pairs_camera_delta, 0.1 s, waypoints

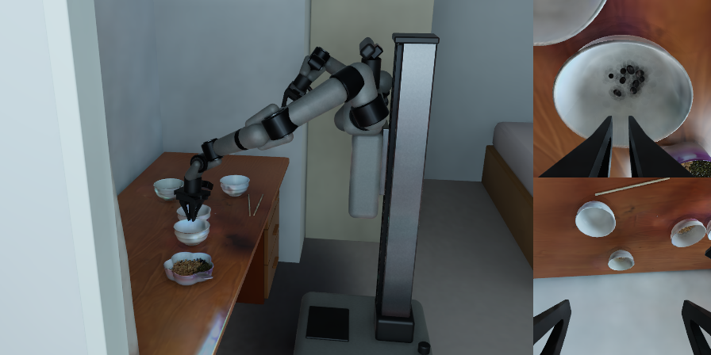R 66 -253 2079, -56 78 29, -12 27 -96, 89. L -243 130 1856, -7 97 25, 93 15 -35, 12. Camera 845, 0 -94 -34

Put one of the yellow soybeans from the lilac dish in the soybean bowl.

L: position x=-4 y=+20 z=-86 rotation rx=+0.2 ry=-5.3 rz=-2.8 grip=-1
